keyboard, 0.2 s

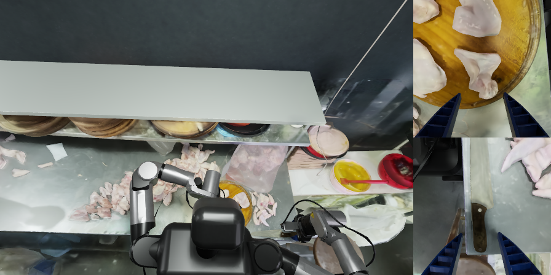R 460 1204 224, -18 98 1, 1 -1 100, 45. L 53 1181 342, 7 100 -2, -28 0 -96, 55. Camera 1280, 2 84 55, 100 -2 0

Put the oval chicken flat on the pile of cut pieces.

L> d1 r2 s1
